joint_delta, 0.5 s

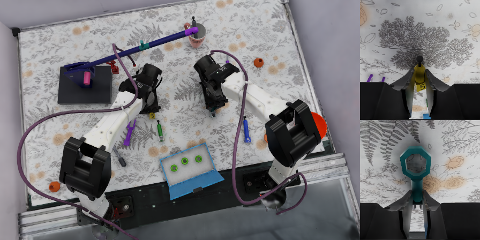R joints 25 114 78 -51 0 26, 304 -145 19, 6 1 -100, 0 -100 -1, 14. L joints -33 119 88 -49 -4 -31, 333 86 21, 18 -2 -98, -3 -100 1, 15. Camera 116 9 883, 18 -3 -98, -18 -98 0

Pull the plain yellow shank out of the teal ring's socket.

R500500499496501500486 L507499501482498486485
